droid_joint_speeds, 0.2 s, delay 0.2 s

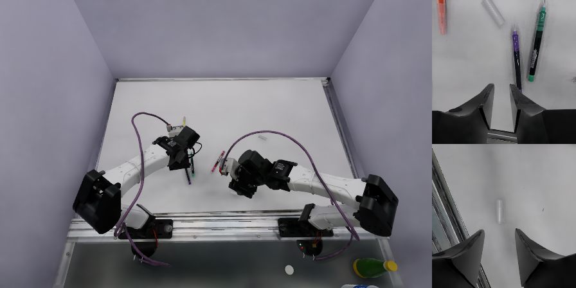R joints 57 71 43 -28 -9 -14, 135 -54 80, 14 54 -83, 96 -27 -1, 41. L joints -37 78 53 -48 -21 -44, 231 184 81, 42 13 -90, 19 -98 -5, 22. Camera -167 45 951, 49 -1 -87, -1 -100 0

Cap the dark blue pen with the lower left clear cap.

[0.00, 0.00, 0.00, 0.00, 0.00, 0.00, 0.52, -0.10, -0.02, -0.06, 0.03, -0.07, -0.13, 0.73]
